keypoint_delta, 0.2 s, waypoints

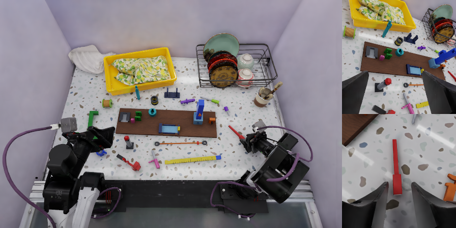R 353 936 396, -48 42 77, 83 -6 55, 36. L -248 709 327, 19 19 96, 88 -47 -8, 85. Camera 966, 0 87 49, 100 -1 0

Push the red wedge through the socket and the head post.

R494509497496505494504509499 L500500500500500500500500500
